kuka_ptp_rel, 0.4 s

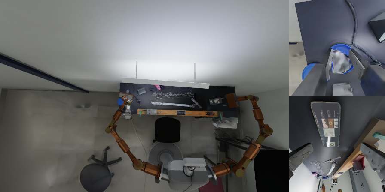R joints 51 39 -43 -38 143 81 71, 628 -571 109, -8 32 -94, -98 -21 2, 84. L joints -24 30 -23 -72 -74 77 -21, 689 568 81, 30 -4 -95, -14 -99 -1, 26. Camera 456 387 1507, 15 -1 -99, 3 -100 2

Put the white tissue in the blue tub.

L: PTP_REL {A1 2.60, A2 0.93, A3 0.89, A4 1.18, A5 0.57, A6 -3.66, A7 -0.20}
L: GRIP(15.5)
